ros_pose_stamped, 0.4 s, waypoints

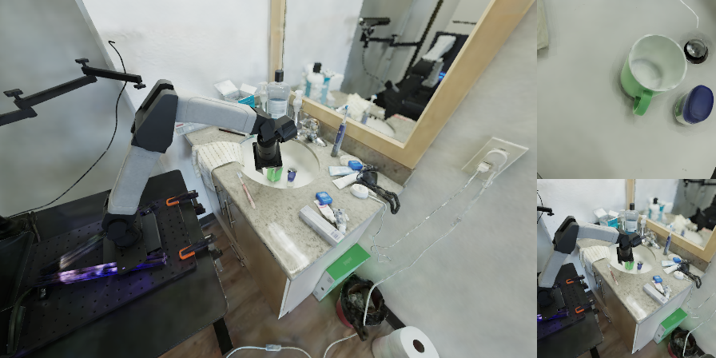R 484 8 29, 29 44 -85, 90 -43 9, 44. Camera 196 -449 518, 38 61 -70, 85 -52 1
pose: {position: {x: 0.4841, y: 0.0080, z: 0.0293}, orientation: {x: -0.808, y: -0.523, z: -0.249, w: 0.109}}
gripper: {position: 0.0442}

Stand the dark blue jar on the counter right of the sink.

pose: {position: {x: 0.5696, y: 0.0043, z: 0.0208}, orientation: {x: -0.792, y: -0.389, z: -0.433, w: 0.186}}
gripper: {position: 0.0554}
